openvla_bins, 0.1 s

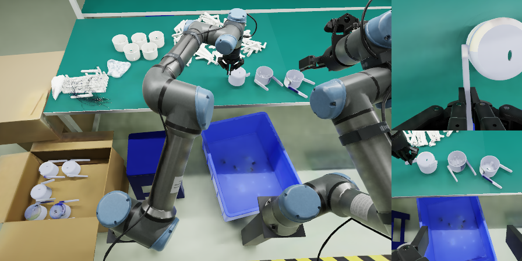R 394 -204 783, -1 0 100, 100 -2 1, 87. L 170 -299 1211, 1 52 85, 99 10 -7, 7. Camera 1005, -1 -52 -86

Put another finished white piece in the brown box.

128 128 128 128 128 128 255 128 127 126 128 128 128 0
